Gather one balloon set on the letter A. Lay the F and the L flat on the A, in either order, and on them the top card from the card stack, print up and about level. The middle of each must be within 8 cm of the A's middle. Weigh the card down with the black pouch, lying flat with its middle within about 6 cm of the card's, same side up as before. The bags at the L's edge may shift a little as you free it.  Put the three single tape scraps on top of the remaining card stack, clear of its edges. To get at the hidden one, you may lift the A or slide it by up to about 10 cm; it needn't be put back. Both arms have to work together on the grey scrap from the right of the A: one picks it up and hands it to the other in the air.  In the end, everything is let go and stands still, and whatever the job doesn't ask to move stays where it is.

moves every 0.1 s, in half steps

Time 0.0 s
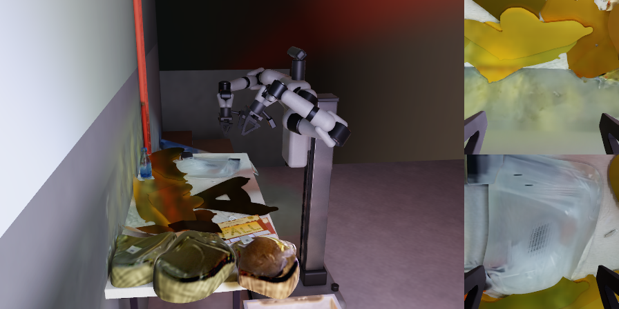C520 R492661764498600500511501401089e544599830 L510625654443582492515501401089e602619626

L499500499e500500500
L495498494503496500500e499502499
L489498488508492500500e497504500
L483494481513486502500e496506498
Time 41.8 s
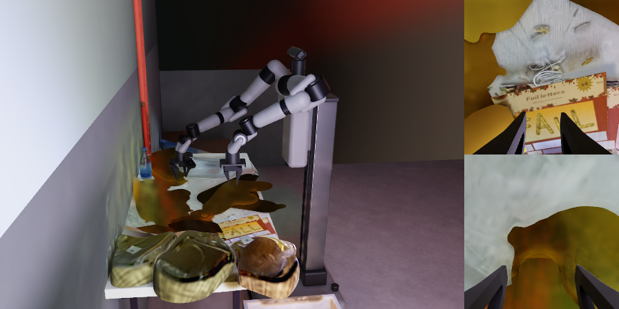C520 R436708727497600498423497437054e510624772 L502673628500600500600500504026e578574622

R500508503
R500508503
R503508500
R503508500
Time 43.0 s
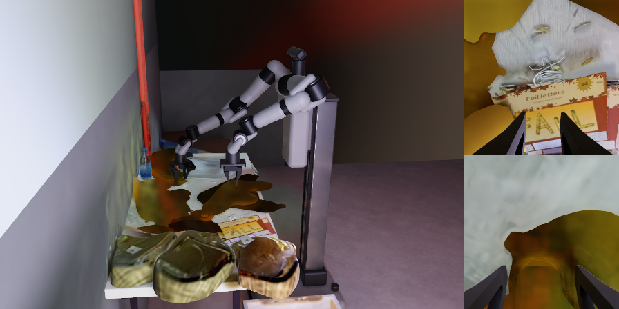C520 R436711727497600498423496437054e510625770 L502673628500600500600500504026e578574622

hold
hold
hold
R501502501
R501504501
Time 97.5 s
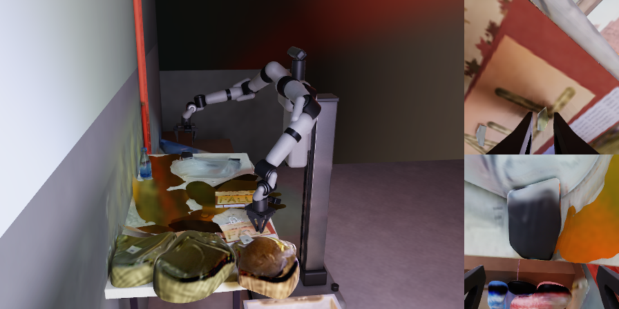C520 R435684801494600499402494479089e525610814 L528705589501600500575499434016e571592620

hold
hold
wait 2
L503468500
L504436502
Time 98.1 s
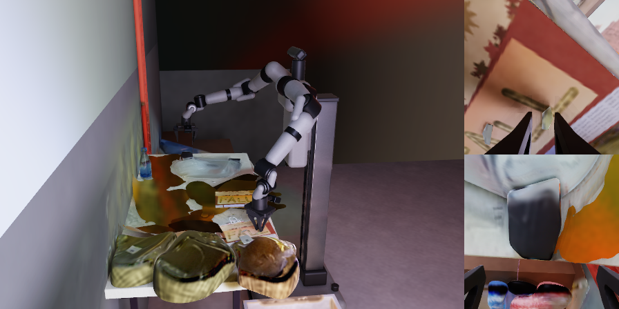C520 R435684801494600499402494479089e525610814 L527702590500600501575501433017e572590620

L506412495499498501507
L511412488497498500507
L512450495
L507486499
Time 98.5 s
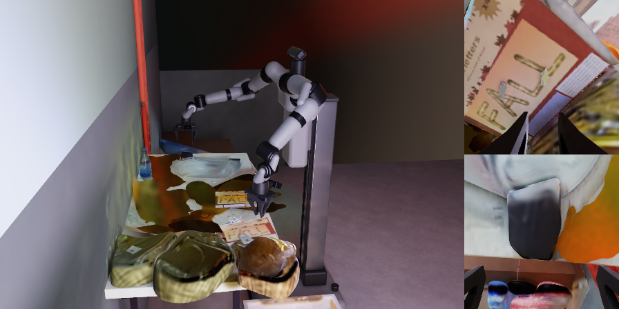C520 R435684801494600499402494479089e525610814 L527687588498600500575501434023e576580621

L508504503
L507506505
L505504503
L505506503
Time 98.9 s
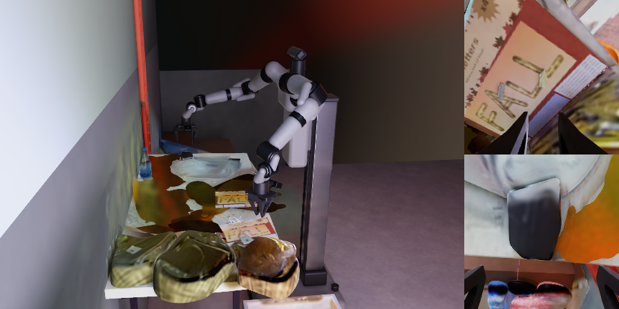C520 R435684801494600499402494479089e525610814 L528687588499600500575501434023e576580621

L504504502
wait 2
R500512500
R501524499500502500500
R502532496
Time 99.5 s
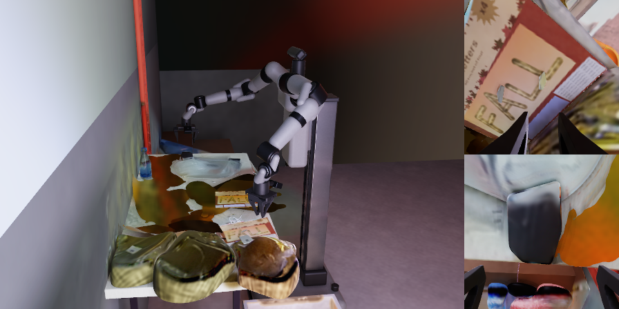C520 R435686801494600499402494479089e525611814 L528688589499600500575500434023e576580621

R501534499
R500532500500502500500
R499532499
R497526497499502501500
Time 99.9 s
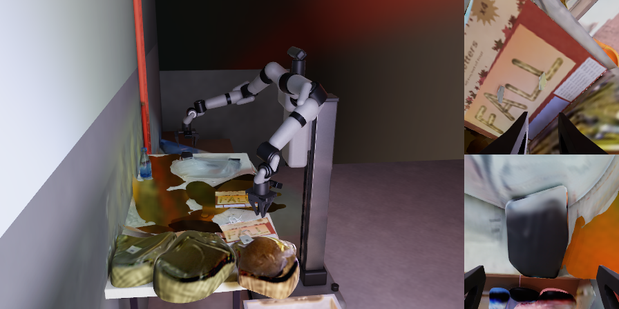C520 R436693801495600499402495480089e524614812 L528688589500600500575500434023e576580621

R499526499
R497524500
R497526500
R499524499501502501500
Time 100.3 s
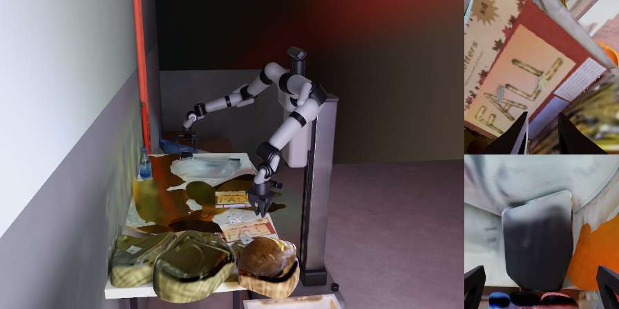C520 R436698801495600499402495481089e524617810 L528688589500600500575500434023e576580621

R497520497
R497518500
R499518501
R499516501
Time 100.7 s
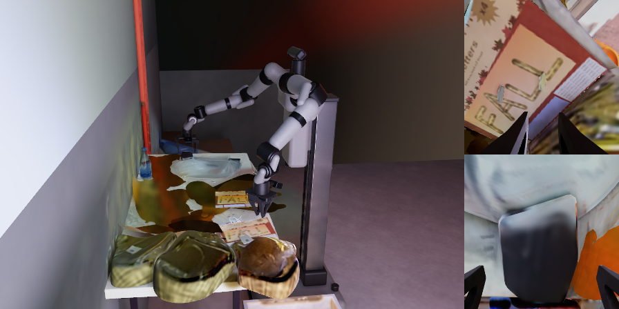C520 R436701801495600499402495482089e523618809 L528688589500600500575500434023e576580621

R497512500
R496512498
R496512501
R497512500
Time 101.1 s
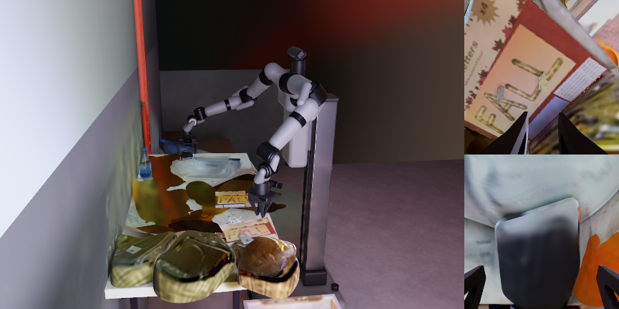C520 R436703800495600499402495482089e523620808 L528688589500600500575500434023e576580621

R497510500
R497510500
R497510500
R497510500
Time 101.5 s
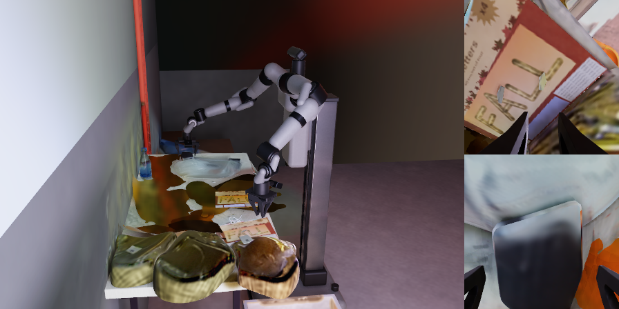C520 R436705800495600499402495482089e522620807 L528688589500600500575500434023e576580621

R497512500
R497510500
R497510500
R497510500
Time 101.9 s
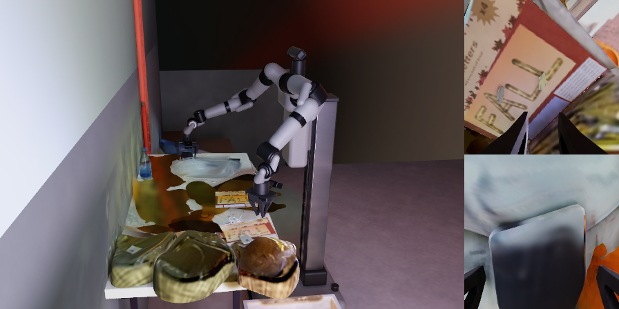C520 R436707800495600499402495482089e522621806 L528688589500600500575500434023e576580621

R497508500
R497506500499500501466
R499502501499500501466
R497500503501500501480
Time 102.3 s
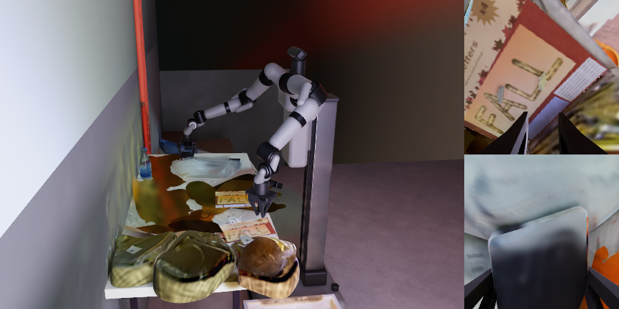C520 R435708800495600499402495482065e522622805 L528688589500600500575500434023e576580621

R499502501501500501491
R499502501501500501491
R500502503500500500490
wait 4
R502462496
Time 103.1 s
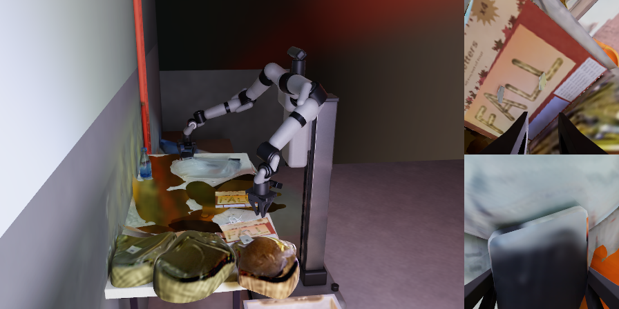C520 R435707800494600499402494482065e522621806 L528688589500600500575500434023e576580621

R505424490
R505398490
R500390500
R504394499
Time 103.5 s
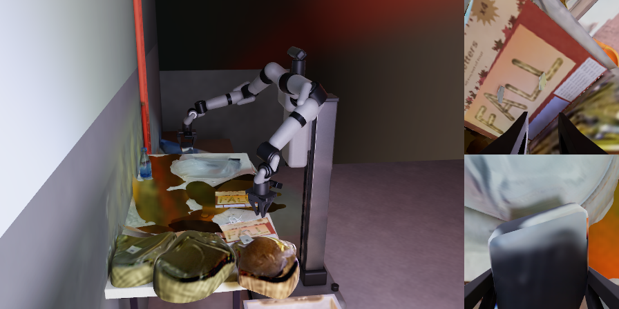C520 R436690798494600498402493482065e525613813 L528688589500600500575500434023e576580621

R509400492
R509402489
R508398490
R509398492
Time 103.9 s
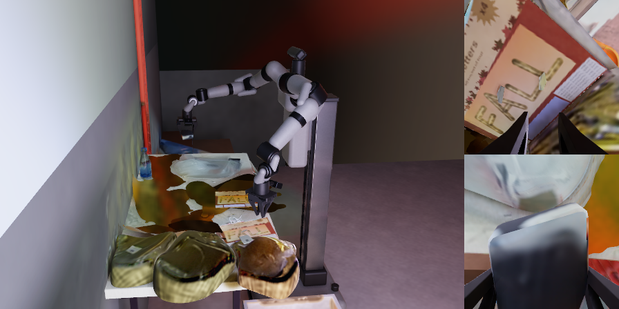C520 R437671796494600499402494482065e528604818 L528688589500600500575500434023e576580621

R509398492
R506438495
R503476497
R507498496
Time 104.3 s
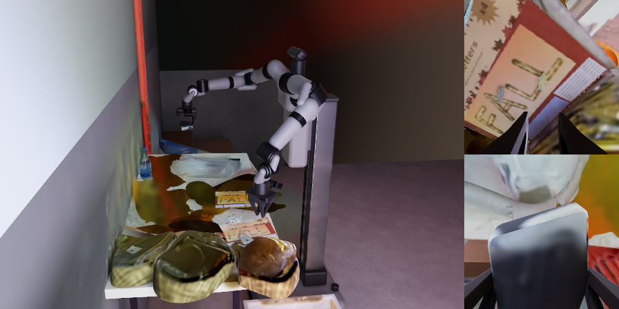C520 R437660795492600499402492481065e529598819 L528688589500600500575500434023e576580621

R510500496
R509500498
R506500497
R503502497
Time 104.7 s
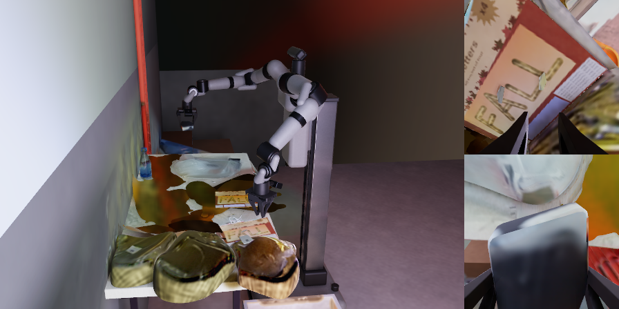C520 R438660795494600499402494482065e529598819 L528688589500600500575500434023e576580621

hold
R504508486500496500490e497504497
R510534454499490496490e489516488
R519570408499478490490e476534473
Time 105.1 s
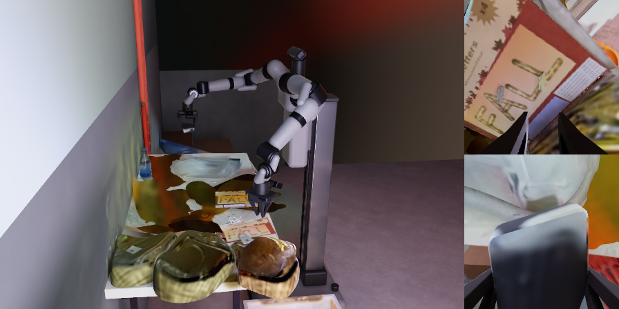C520 R440665790497600499403497478065e528600817 L528688589500600500575500434023e576580621

R530600357499466487490e463554456
R547612316498454486490e457566440
R568612283496446487490e456572424
R590602258495438491490e457572410
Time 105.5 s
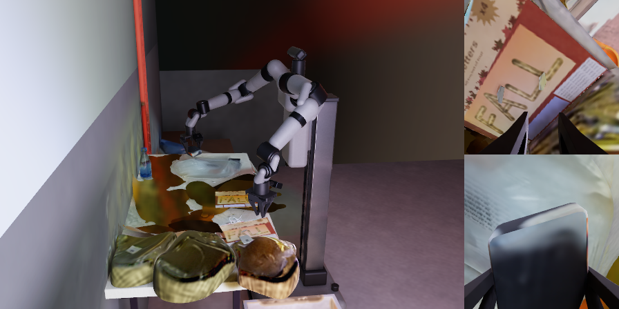C520 R452687753508600500415507448065e520612805 L528688589500600500575500434023e576580621

R610586248495432494490e462568397
R626562248492428500490e469562388
R635536255490428504490e478554386
R638514274488432511490e485542384
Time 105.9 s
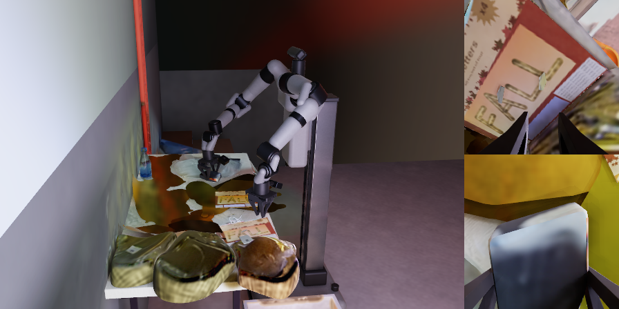C520 R480700705510599502450506413065e514623784 L528688589500600500575500434023e576580621

R637498299488436514490e492530392
R625484328485444513490e500522404
R604478364485454513490e503514419
R576478402488464514490e503508441
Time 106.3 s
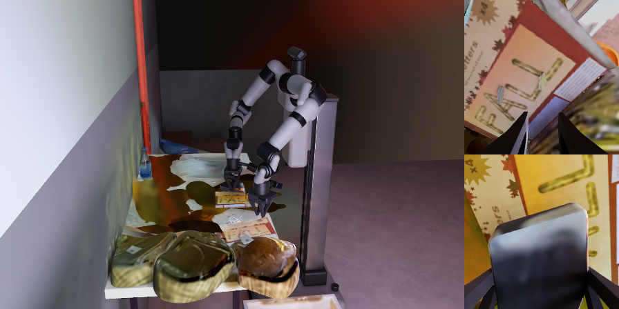C520 R505698675502600497485497401065e513628766 L528688589500600500575500434023e576580621

R543486440492478510490e503504462
R511494474496492504490e502502485
R498500491
R496502496
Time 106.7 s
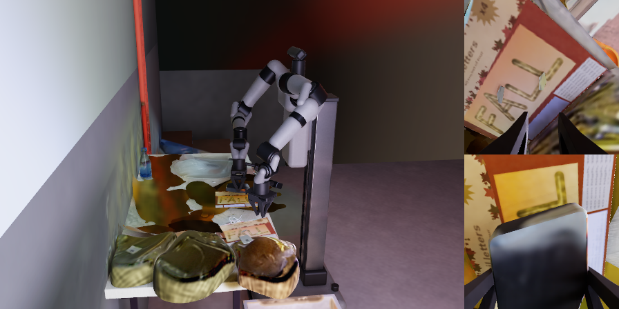C520 R509697670500600495491495400065e514628762 L528688589500600500575500434023e576580621

R496500496
R496500498
R496500498
R497500497
R499500496
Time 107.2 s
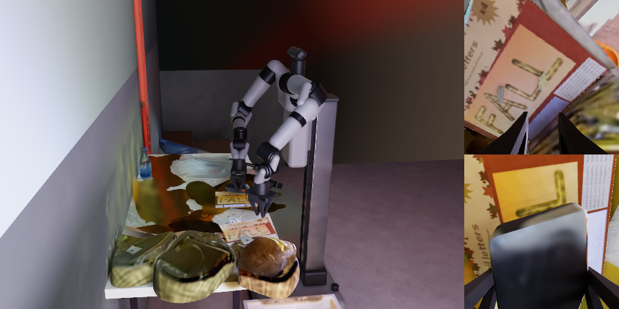C520 R509697669500600495492495400065e514628762 L528688589500600500575500434023e576580621

hold
R499508499
R499516501
R499518501
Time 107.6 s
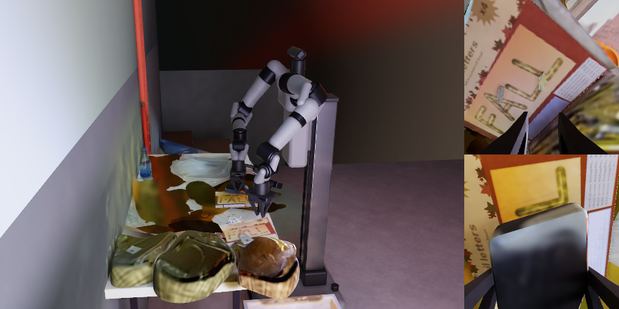C520 R508699670500600494491494401065e514629762 L528688589500600500575500434023e576580621

R501516499
R504516499e498492491
R506512497e495490491
R503508497
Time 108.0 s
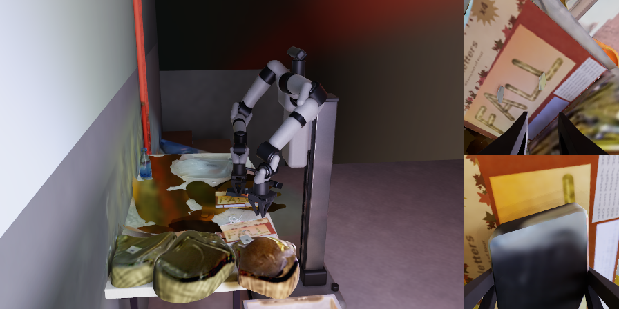C520 R509702670500600495493495400065e514629762 L528688589500600500575500434023e576580621

R497504497
R500506497
R500508497
R501508499
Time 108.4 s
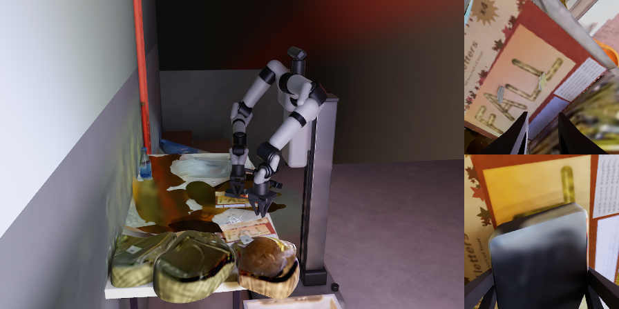C520 R508704670499600495492494401065e514629761 L528688589500600500575500434023e576580621

R506508497
R506510497
R503510497
R503510497
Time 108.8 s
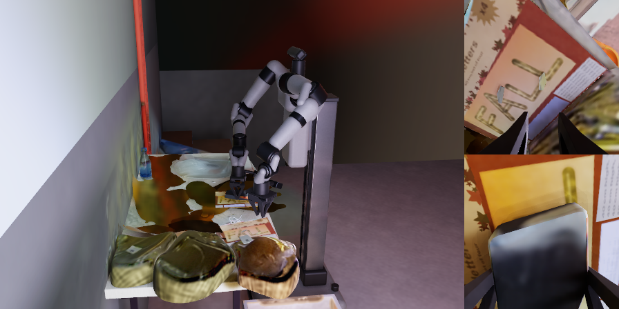C520 R508706670500600495491495401065e515629760 L528688589500600500575500434023e576580621

R503508497
R506510497
R504506499
R504502499
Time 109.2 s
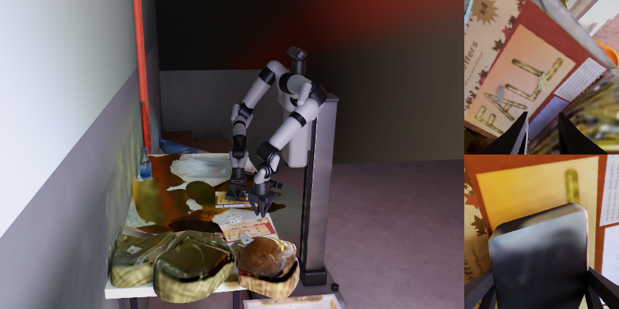C520 R508707670500600495491495401065e515630760 L528688589500600500575500434023e576580621

hold
hold
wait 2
R501500499500500500514
hold
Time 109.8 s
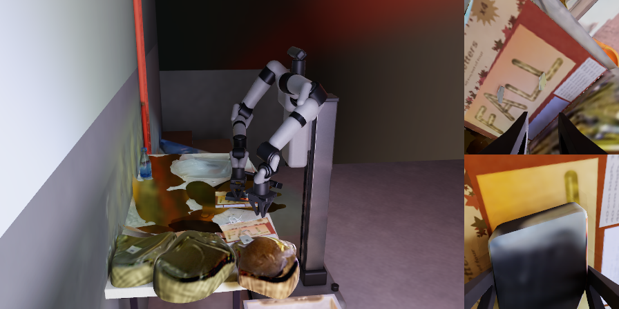C520 R509707670500600495491495401072e515630760 L528688589500600500575500434023e576580621

hold
R500500500500500500492
R500500500500500500491
R500500500500500500495
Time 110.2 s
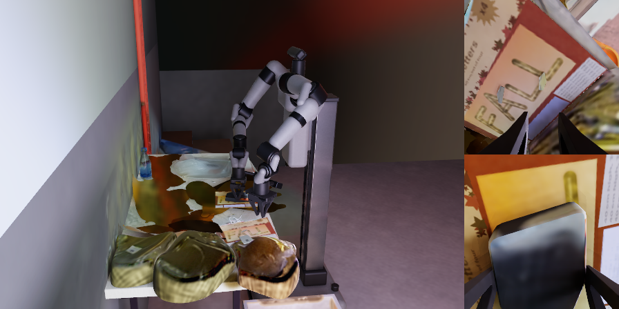C520 R509707670500600494492494401068e515630760 L528688589500600500575500434023e576580621

hold
hold
hold
R500500500500500500514
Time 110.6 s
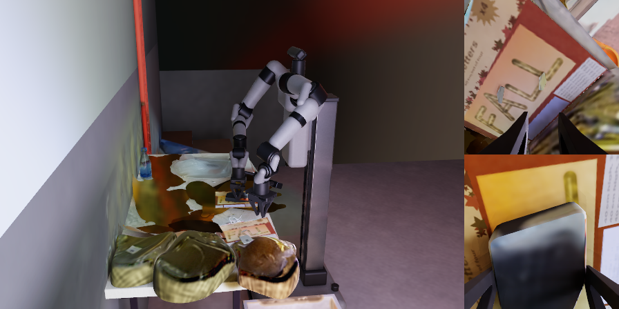C520 R509707670500600494492494401071e515630760 L528688589500600500575500434023e576580621

R500500500500500500514
R500500500500500500508
hold
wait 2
R500462500
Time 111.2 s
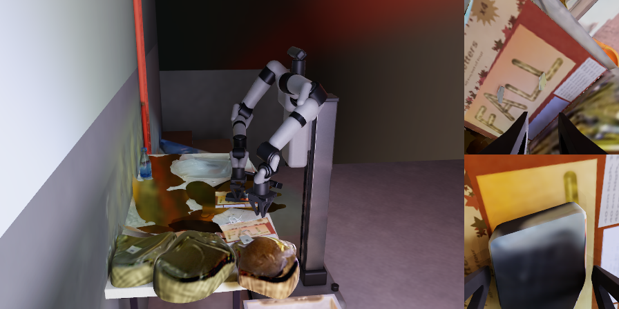C520 R509706670500600494492494400081e515629760 L528688589500600500575500434023e576580621

R500426500
R499418501501500501481
R488434505501504501481
R489470512504504499491
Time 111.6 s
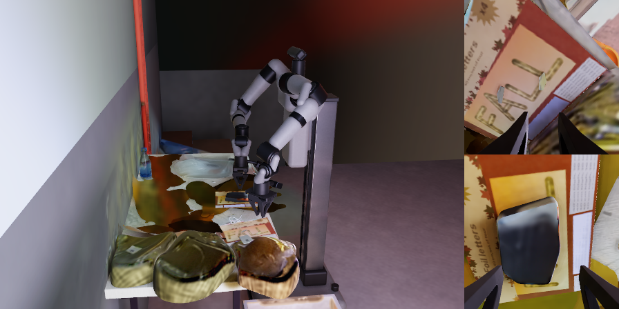C520 R511692668499600492494492400061e512625762 L528688589500600500575500434023e576580621

R489492512e491482502
R492500510e494486500
R493498507
R498502504
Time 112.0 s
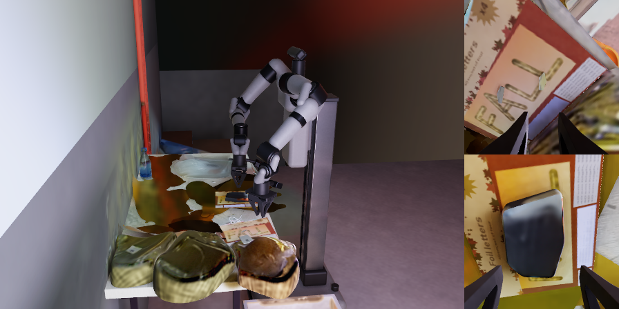C520 R509692669499600494493494400061e512623762 L528688589500600500575500434023e576580621

hold
R488504514500508497500e499498511
R461518546502524496500e501502537
R424534592502544493500e502502571
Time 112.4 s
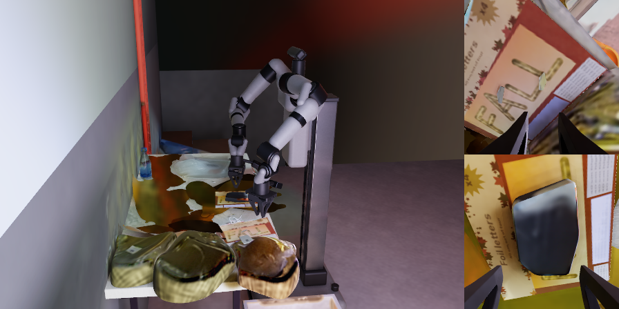C520 R505694675501600495482495402061e512623767 L528688589500600500575500434023e576580621

R395542635503560492500e509500600
R388546668506568495500e518496613
R395542686506570497500e524490613
R412532681507564499500e528484604
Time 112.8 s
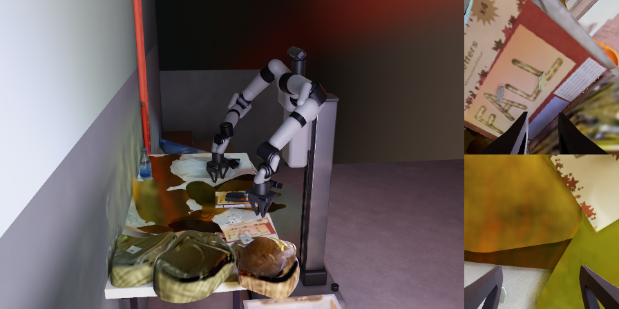C520 R483702707501600497440498420061e515622787 L528688589500600500575500434023e576580621

R432518655507552502500e527482581
R462508599505532503500e519488551
R490502536501512501500e509496519
hold
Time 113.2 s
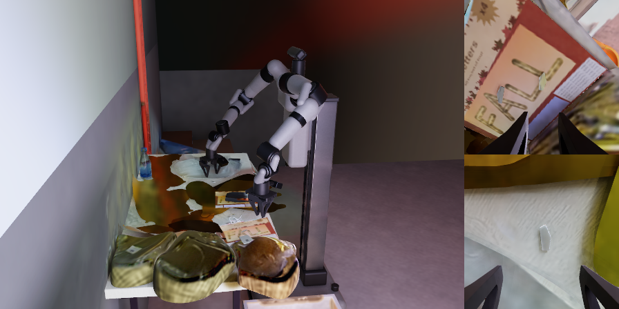C520 R475704725499600501425500434061e518619797 L528688589500600500575500434023e576580621

R500498494
R500498494
R499498496
R499498496
hold
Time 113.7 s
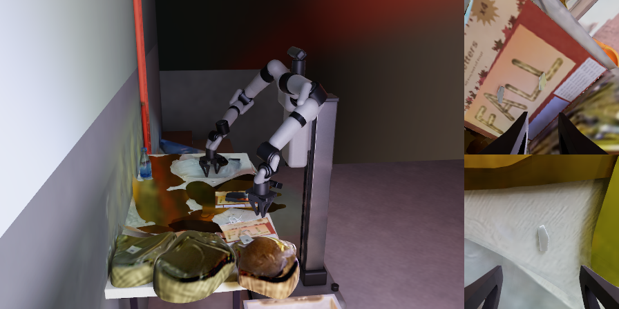C520 R475704725499600501425500434061e518619797 L528688589500600500575500434023e576580621

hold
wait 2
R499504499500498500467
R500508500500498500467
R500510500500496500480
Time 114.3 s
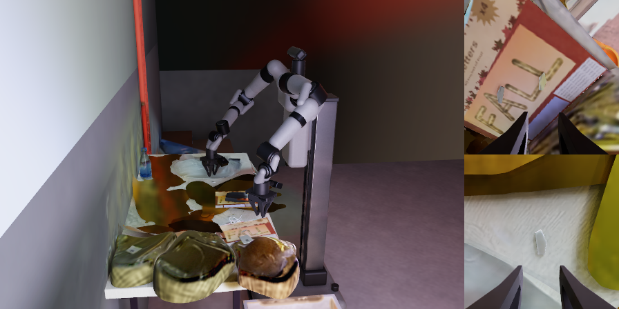C520 R476704724499600500425499433027e518620796 L528688589500600500575500434023e576580621

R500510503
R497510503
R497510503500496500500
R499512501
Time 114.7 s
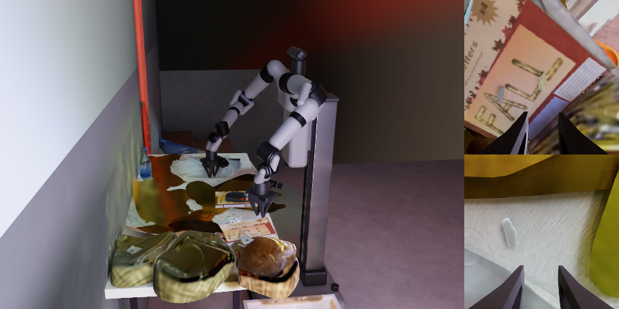C520 R476706723500600499427499432027e518620796 L528688589500600500575500434023e576580621

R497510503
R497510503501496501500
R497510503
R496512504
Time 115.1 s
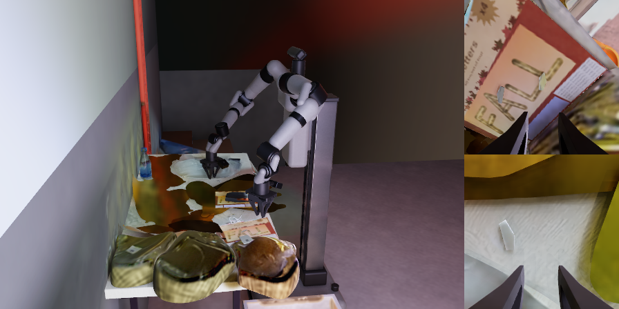C520 R476707723500600499427499431027e518621796 L528688589500600500575500434023e576580621

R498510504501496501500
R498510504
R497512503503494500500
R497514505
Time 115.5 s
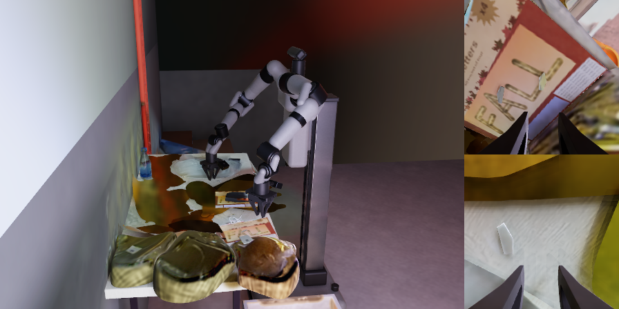C520 R476709723500600499429500430027e518622795 L528688589500600500575500434023e576580621

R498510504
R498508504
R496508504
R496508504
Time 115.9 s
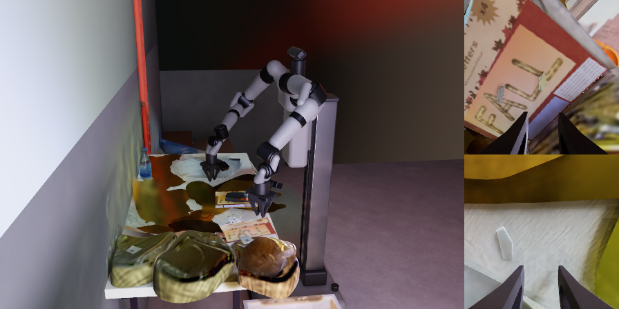C520 R476710723501600499429500430027e518623794 L528688589500600500575500434023e576580621

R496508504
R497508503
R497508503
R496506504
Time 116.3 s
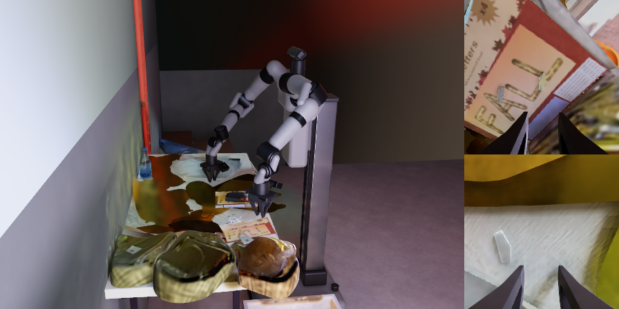C520 R476711723501600499429500430027e518623794 L528688589500600500575500434023e576580621

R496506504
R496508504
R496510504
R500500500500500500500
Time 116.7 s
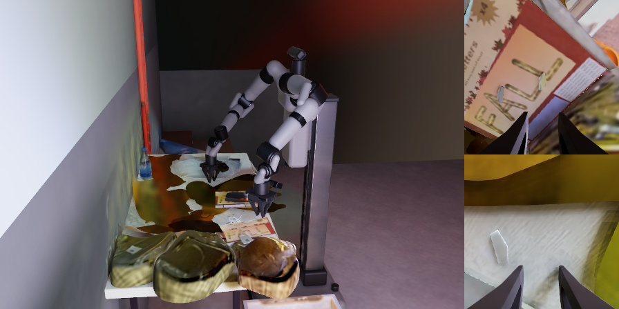C520 R475711723501600499429500429028e518623794 L528688589500600500575500434023e576580621

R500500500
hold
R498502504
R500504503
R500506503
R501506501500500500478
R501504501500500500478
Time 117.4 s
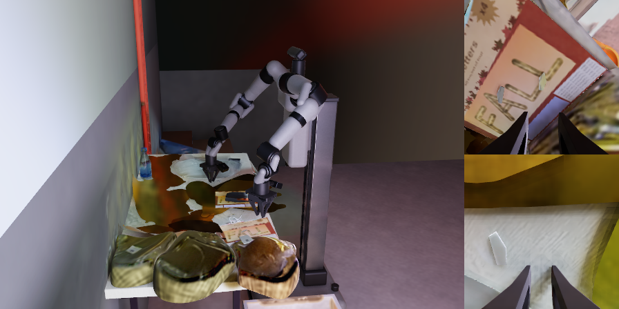C520 R476712722501600499429499430008e518624794 L528688589500600500575500434023e576580621

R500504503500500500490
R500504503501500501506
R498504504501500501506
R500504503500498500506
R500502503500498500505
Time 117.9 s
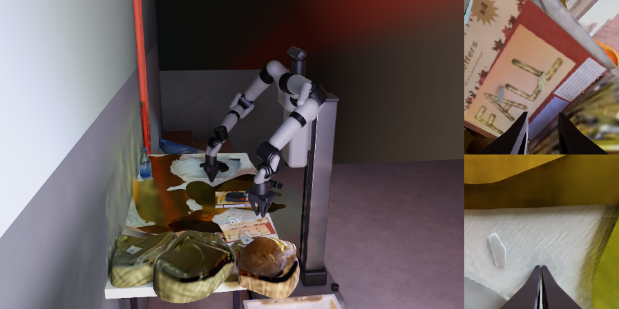C520 R475712722501600498429499429001e518624794 L528688589500600500575500434023e576580621

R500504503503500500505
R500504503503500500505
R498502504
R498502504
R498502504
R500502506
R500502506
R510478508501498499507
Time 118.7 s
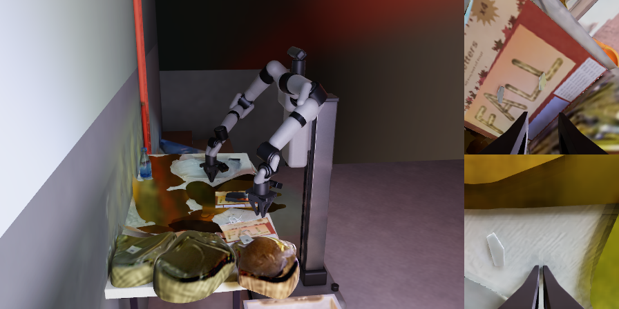C520 R475711722500600498429499429004e518623794 L528688589500600500575500434023e576580621

R519454512503496500507
R521462511503496500523
R512482511503498500520
R513498515503498497511
